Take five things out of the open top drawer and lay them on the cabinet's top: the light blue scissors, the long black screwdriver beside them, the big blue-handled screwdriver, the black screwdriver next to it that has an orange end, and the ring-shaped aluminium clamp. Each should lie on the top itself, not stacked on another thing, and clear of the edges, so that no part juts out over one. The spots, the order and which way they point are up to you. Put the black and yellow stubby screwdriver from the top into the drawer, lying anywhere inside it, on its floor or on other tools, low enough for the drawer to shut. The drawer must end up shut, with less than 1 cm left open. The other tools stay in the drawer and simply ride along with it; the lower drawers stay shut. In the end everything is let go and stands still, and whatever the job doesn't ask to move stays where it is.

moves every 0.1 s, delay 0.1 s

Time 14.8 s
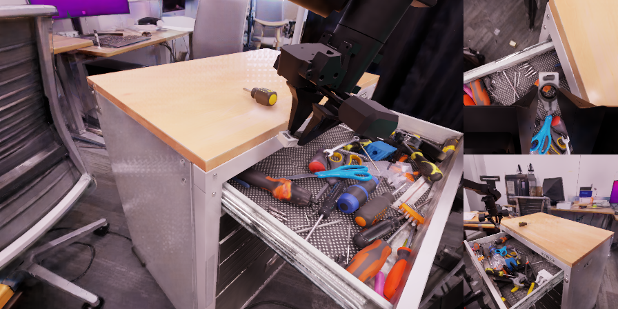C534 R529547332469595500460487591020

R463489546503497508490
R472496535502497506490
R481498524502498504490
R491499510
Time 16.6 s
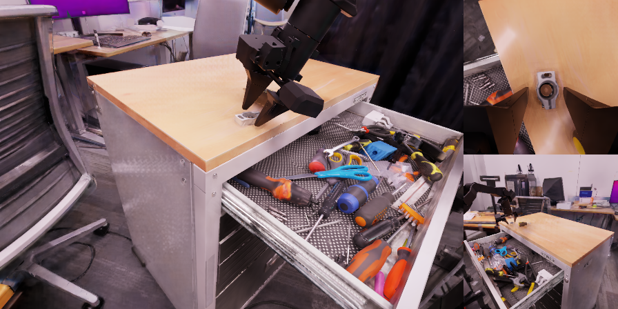C534 R516549350459591502458480589046

hold
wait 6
R501488501
R503476500
R520479496499499499500
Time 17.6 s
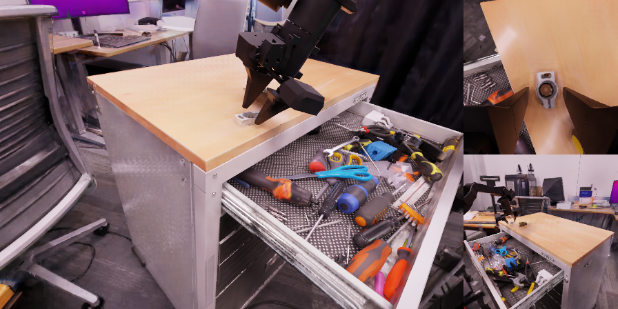C534 R516547350460592502458480589045

R536490491498497497500
R549508489497496496500
R555519487497495495500
R557524486497495495495
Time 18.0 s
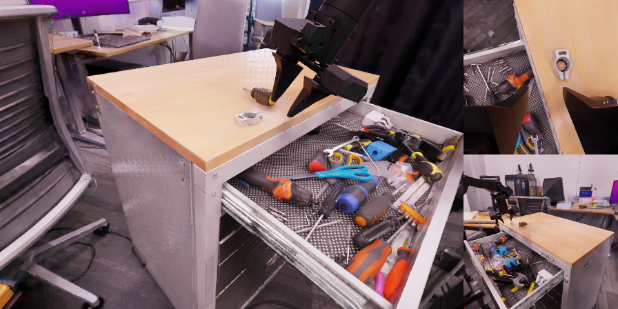C534 R528543347463593498455483588045

R557524486498495495495
R557523486497495495500
R558524487497495494500
R558523487497495494500
